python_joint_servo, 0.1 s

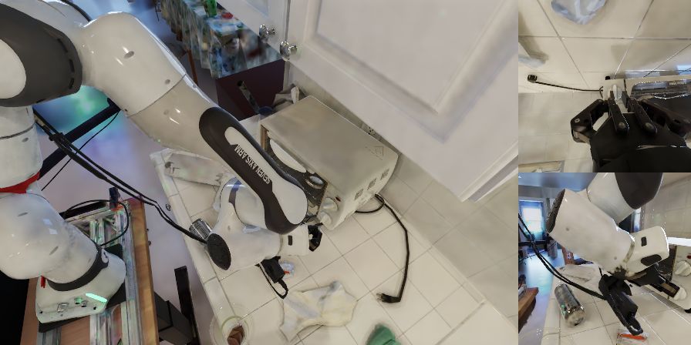R joints 29 23 -44 -135 132 137 -138, 601 -113 82, 79 19 -58, -20 98 5, 24. Camera 327 -380 755, 23 57 -79, 93 -37 0
arm.servo_j([0.507, 0.408, -0.774, -2.361, 2.301, 2.389, -2.401])
arm.gripper.move(0.024)

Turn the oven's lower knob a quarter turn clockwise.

arm.servo_j([0.494, 0.454, -0.755, -2.325, 2.307, 2.386, -2.349])
